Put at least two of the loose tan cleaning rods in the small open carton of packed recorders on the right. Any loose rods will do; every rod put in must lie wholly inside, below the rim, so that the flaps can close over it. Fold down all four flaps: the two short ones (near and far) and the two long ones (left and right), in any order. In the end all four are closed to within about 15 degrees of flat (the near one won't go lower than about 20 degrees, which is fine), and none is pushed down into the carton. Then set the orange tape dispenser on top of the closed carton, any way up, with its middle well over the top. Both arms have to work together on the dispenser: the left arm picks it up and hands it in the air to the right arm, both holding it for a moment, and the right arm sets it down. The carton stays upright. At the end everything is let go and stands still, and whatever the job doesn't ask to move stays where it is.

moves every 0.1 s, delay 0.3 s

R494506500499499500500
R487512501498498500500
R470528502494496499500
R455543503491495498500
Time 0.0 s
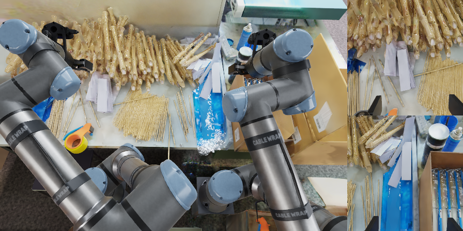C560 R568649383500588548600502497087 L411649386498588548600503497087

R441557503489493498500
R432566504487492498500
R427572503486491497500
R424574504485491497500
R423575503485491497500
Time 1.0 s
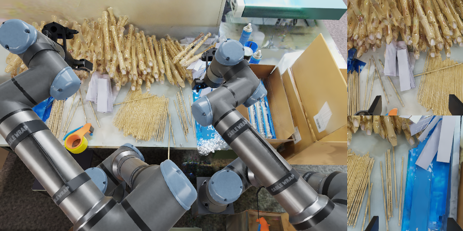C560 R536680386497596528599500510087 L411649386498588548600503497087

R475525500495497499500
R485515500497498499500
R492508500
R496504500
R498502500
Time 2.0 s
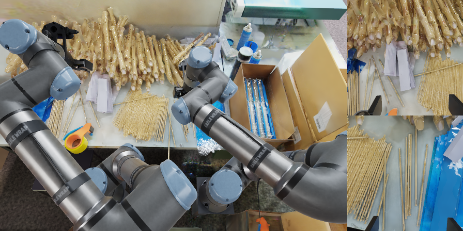C560 R520696387497599517599500517087 L411649386498588548600503497087

R500508504499500500493
R499517508498500500493
R497541518495500499473
R495562527492500499473
R493580534490500498460
R493593539488500498460
R493597537488500498460
R494598535489499498466
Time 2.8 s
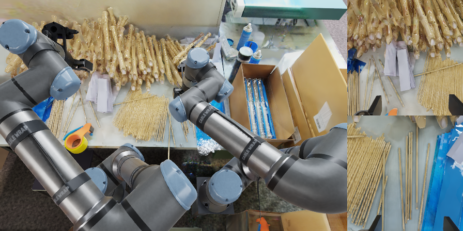C560 R519704390498599513599500517075 L411649386498588548600503497087

R496592526492499499474
R497586519495499499483
R499570511497500500491
R500556505
R501537502
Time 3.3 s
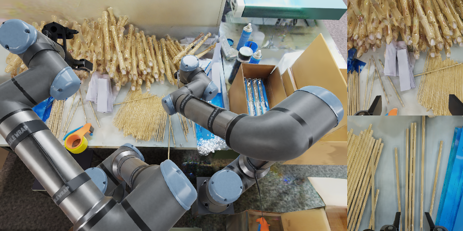C560 R517732401500600502598500518031 L411649386498588548600503497087

R501522501
R501512500
R501506500
R501503500
hold
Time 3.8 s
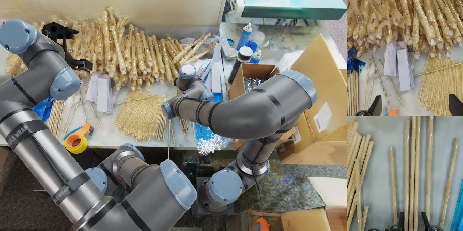C560 R516747403500600500598500517025 L411649386498588548600503497087

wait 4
R499504501
R499508501
R499512501
R499514501
R499513501
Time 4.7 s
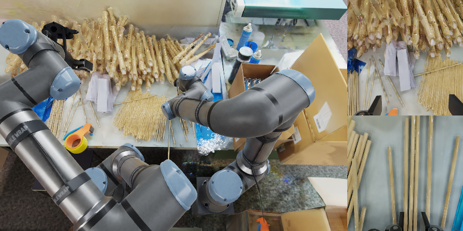C560 R517749403500600500598500517025 L411649386498588548600503497087

R499512501
R499508500
R500505500
R500503500
hold
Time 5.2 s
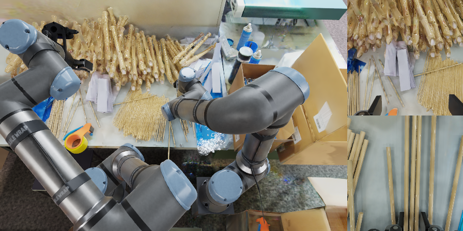C560 R517752403500600500598500517025 L411649386498588548600503497087

R500501500500500500475
R500501500500500500475
R500500500500500500475
hold
R500500500500500500484
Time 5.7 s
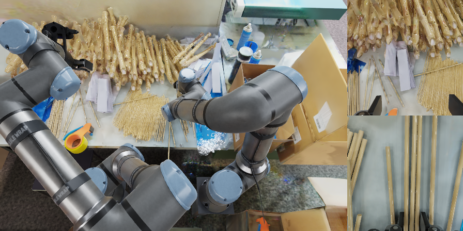C560 R517754403500600500598500517025 L411649386498588548600503497087

R500500500500500500485
R500500500500500500485
hold
R501492495
R502485491
R504469484
R505456478
R510435478500503500490
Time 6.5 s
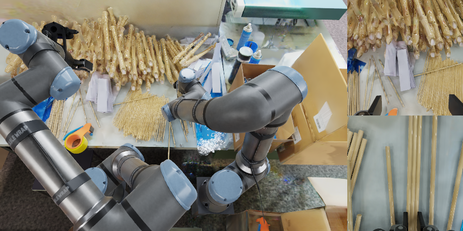C560 R517753403500600500598500517015 L411649386498588548600503497087

R514419480500506499490
R518405483500508499490
R521395486500510500490
R523390488500511500490
R524388488500511500490
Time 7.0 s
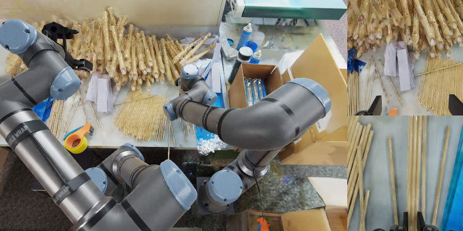C560 R519739397500600499599500516015 L411649386498588548600503497087

R527387488500511500490
R529387488499512500490
R539391487499512500490
R548396486499513500490
R564409485500514500490
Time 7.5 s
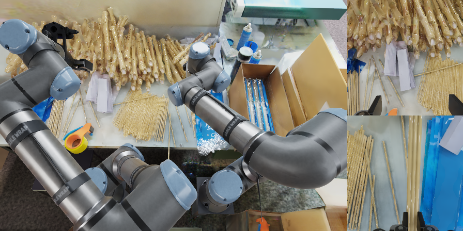C560 R525707394500600499600500505015 L411649386498588548600503497087

R578422484500515500490
R591443484500515500490
R601460484500515500490
R607477484499514500490
R611490484499513500490
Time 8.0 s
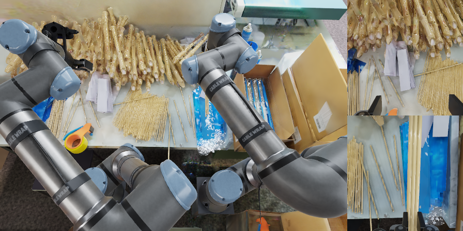C560 R541678390500600498600500491015 L411649386498588548600503497087

R612498485499513500490
R613504485500513500490
R605506487500512500490
R597506488500511500490
R577505490500508500490
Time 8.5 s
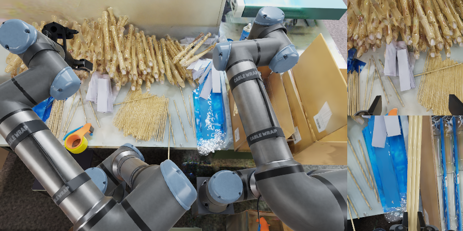C560 R573671385500600497597499476015 L411649386498588548600503497087

R559504492500506499490
R538502495500504499490
R523501498
R512499499
R506499500
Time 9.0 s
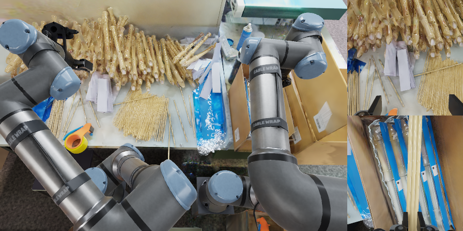C560 R599673381499600497594499467015 L411649386498588548600503497087

R503499500
R502499501
hold
hold
hold
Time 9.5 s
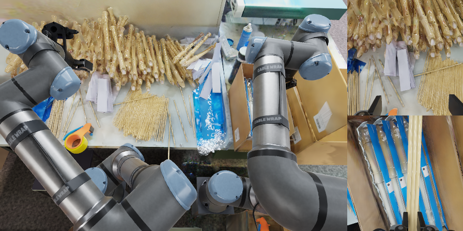C560 R604674380500600496594499465015 L411649386498588548600503497087

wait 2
R499508500
R499517500
R499536500
R499553499
R500564499
R500570499
R500563499
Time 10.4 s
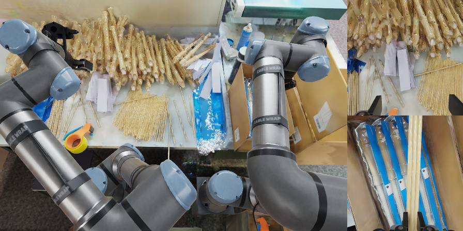C560 R604677381500600497594499465015 L411649386498588548600503497087

R500555499
R500543499
R500534499
R499523498
R499515498
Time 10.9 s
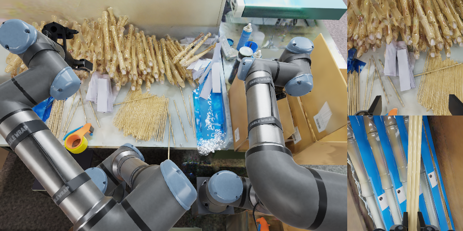C560 R604695381500600497594499465015 L411649386498588548600503497087

R499509498
R499505499
R500503499
R500502499
hold
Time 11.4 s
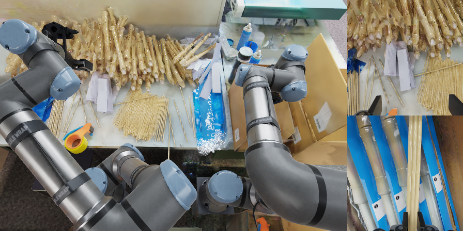C560 R604702381500600497594499465015 L411649386498588548600503497087

hold
hold
R500499500500501500516
R500499500500501500516
R500499500500501500516
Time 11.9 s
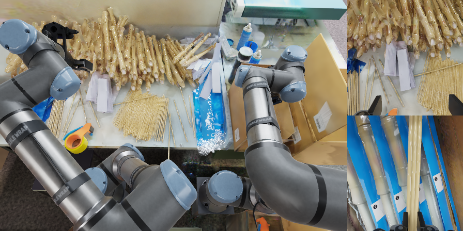C560 R604702381500600497594499465015 L411649386498588548600503497087

R500499500500500500516
R500489500500500500514
R500478501
R502458499500496501493
R504441496500492501493
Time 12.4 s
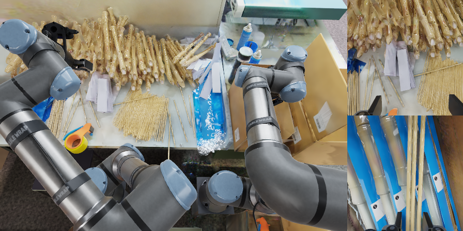C560 R604702380500600496593499464031 L411649386498588548600503497087

R508431491500482501476
R512424486501473501475
R512434485501472501473
R511446486501474501476
R508464490500482500486
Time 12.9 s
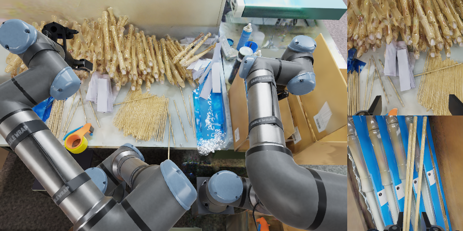C560 R605690380500600496596499471025 L411649386498588548600503497087

R505478494500488500493
R503488496500494500500
R502494498500497500500
R501497499
R501498500
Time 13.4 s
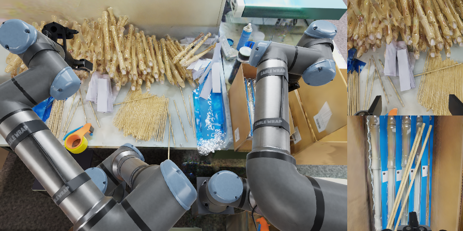C560 R607675376500600496600500493000 L411649386498588548600503497087

hold
hold
hold
hold
hold
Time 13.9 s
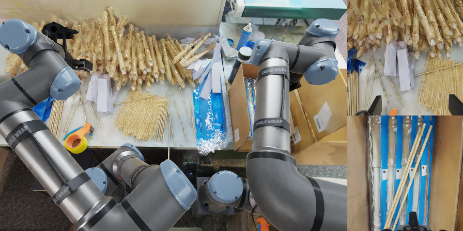C560 R608674376500600496600500495000 L411649386498588548600503497087

R510501500500500494500
R520501499500500488500
R541502499500499475500
R558503498499499465500
R563508498499499463500
R563512498499499465500
R553525498499499475500
R544536498500499484500
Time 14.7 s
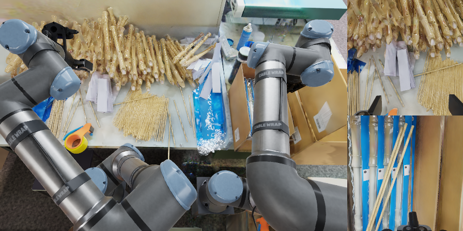C560 R616675375517598496598483496000 L411649386498588548600503497087

R527538498500500493500
R514537498500500499500
R491527498500500507500
R472518499500500513500
R460514500500500520500
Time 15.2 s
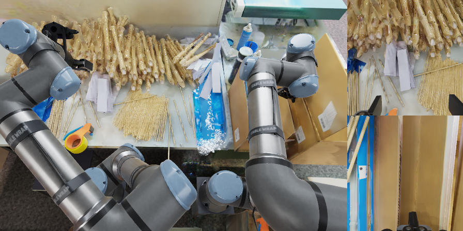C560 R631682375540591496591459497000 L411649386498588548600503497087

R453513500500501525500
R454516500500501527500
R456521500500501529500
R462526500500501525500
R467529500500501521500
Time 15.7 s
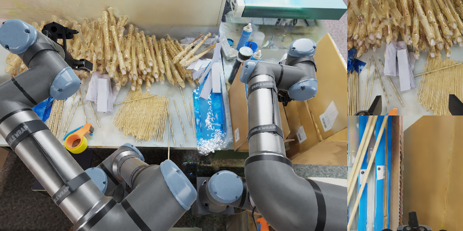C560 R624688375527596496596473496000 L411649386498588548600503497087

R476528500500501514500
R482527499500500509500
R489520499500500505500
R494513499
R490501498
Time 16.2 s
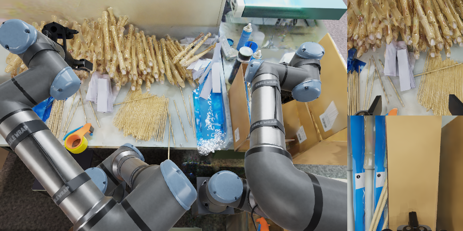C560 R613695375503600497600497495000 L411649386498588548600503497087

R485490496
R468469491
R452451486
R437438484
R426431482
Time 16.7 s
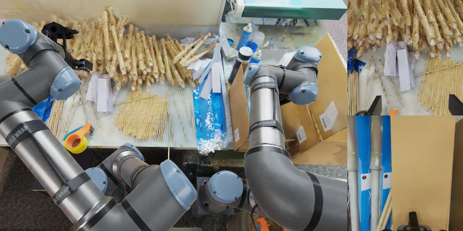C560 R610697375500600497600500495000 L411649386498588548600503497087

R416443485
R410457488
R419480492
R430499495
R453520496
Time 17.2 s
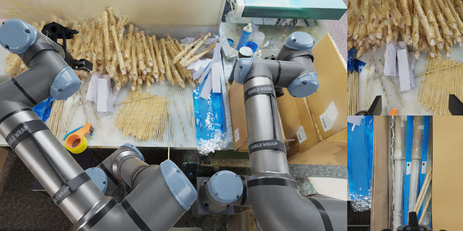C560 R591680371500600497600500495000 L411649386498588548600503497087

R473538496
R499537497
R520531497
R537523497
R548517497
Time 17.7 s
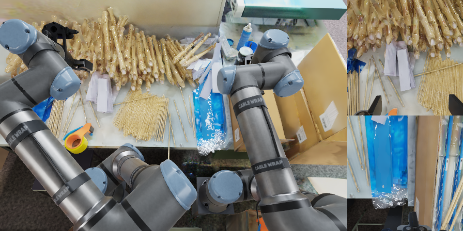C560 R573680370500600497600500495000 L411649386498588548600503497087

R551518497
R550522497
R542526497
R535529497
R526528498
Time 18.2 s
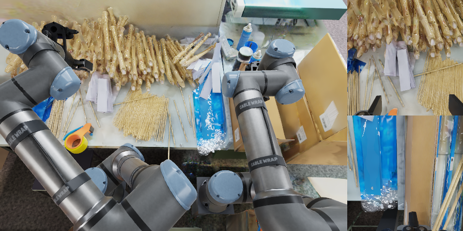C560 R583687369500600497600500495000 L411649386498588548600503497087

R519525498
R512519499
R507512499
R503508499
R502505499
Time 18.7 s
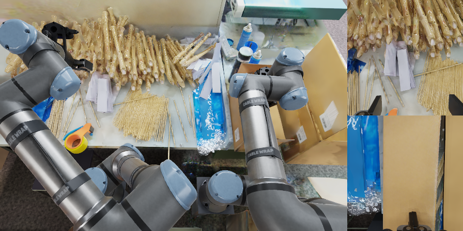C560 R593695368500600497600500495000 L411649386498588548600503497087

R501503499
R500502499
R500502499
hold
hold
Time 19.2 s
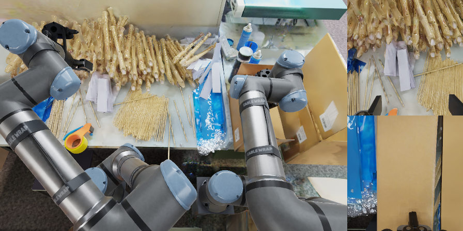C560 R594697368500600497600500495000 L411649386498588548600503497087

hold
R503495493
R507488486
R516471468
R525455454
R531442440
R535434430
R530441417
R523451407
R514467406
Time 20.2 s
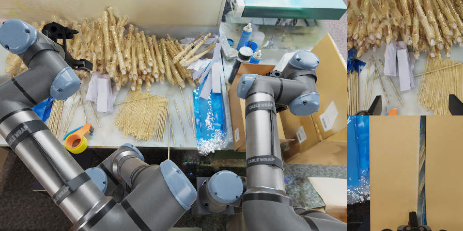C560 R599688358500600496600500495000 L411649386498588548600503497087

R507481409
R502502428
R499521445
R499533470
R499539490
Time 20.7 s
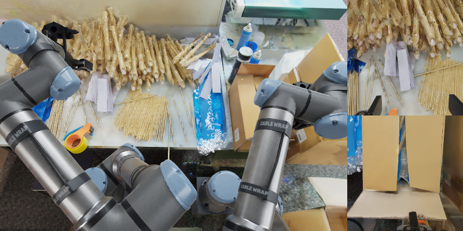C560 R606675332500600497600500495000 L411649386498588548600503497087

R500532515
R500522533
R501515547
R501511555
R501514555
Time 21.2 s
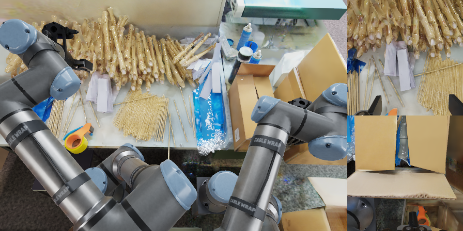C560 R606683324500600497600500495000 L411649386498588548600503497087

R500516554
R500521545
R500524537
R500524527
R499522519
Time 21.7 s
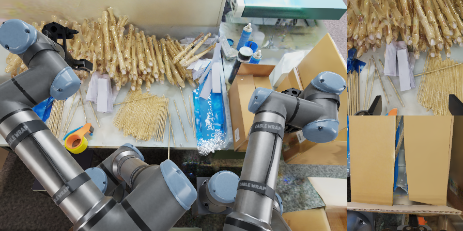C560 R606688339500600496600500495000 L411649386498588548600503497087

R499516512
R499510507
R499506504
R499503502
R499501501
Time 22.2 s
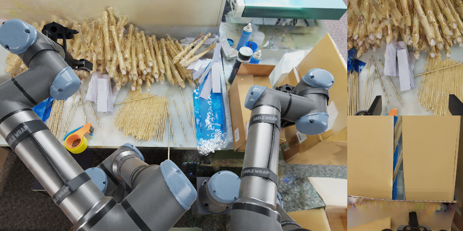C560 R607694347500600497600500495000 L411649386498588548600503497087

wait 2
R499491505
R499482508
R501473524
R503465537
R506467561
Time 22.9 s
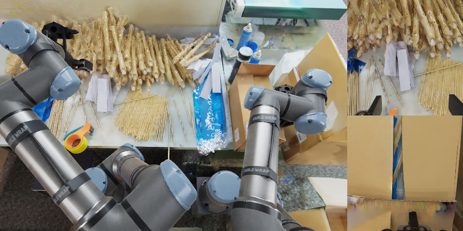C560 R607695348500600497600500495000 L411649386498588548600503497087

R508471580
R510475595
R512479605
R513481611
R513482614
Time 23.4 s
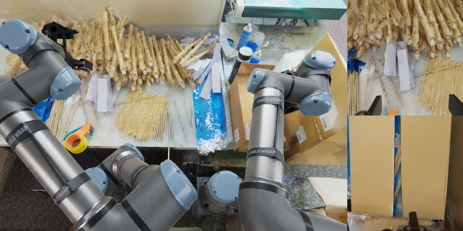C560 R608687361500600496600500495000 L411649386498588548600503497087

R513483615
R513483615
R512485615
R511486615
R509491609
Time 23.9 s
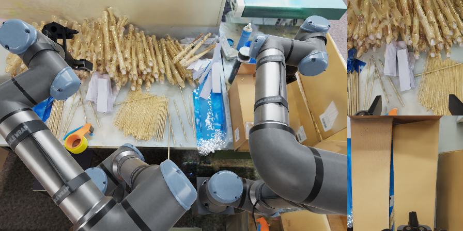C560 R613681394500600496600500495000 L411649386498588548600503497087

R507496602
R504509580
R502521561
R501532534
R500539514
